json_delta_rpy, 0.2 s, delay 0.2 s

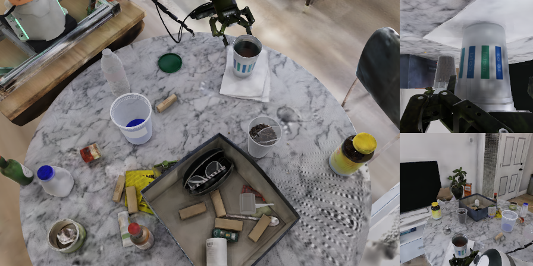R 522 391 89, 80 -39 -45, 44 90 -1, 88. Camera 914 -271 897, -29 34 -89, 76 65 0

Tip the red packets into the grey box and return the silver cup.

{"arm": {"position": {"x": -0.3, "y": -0.1, "z": -0.2}, "rotation": {"roll": 0.0, "pitch": 0.1, "yaw": 0.0}}}
